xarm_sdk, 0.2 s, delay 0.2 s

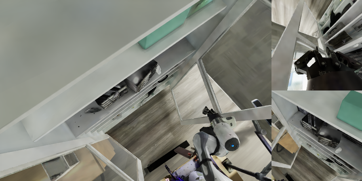R 442 -301 94, 44 -42 -79, 81 58 14, 39. Camera 608 194 1124, 21 -13 -97, -54 -84 0
arm.set_servo_cartesian([441.6, -300.8, 94.2, 170.0, 36.2, 119.6])
arm.set_gripper_position(381)

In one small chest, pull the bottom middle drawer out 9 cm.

arm.set_servo_cartesian([543.1, -266.5, 116.2, 137.7, 5.0, 80.3])
arm.set_gripper_position(389)
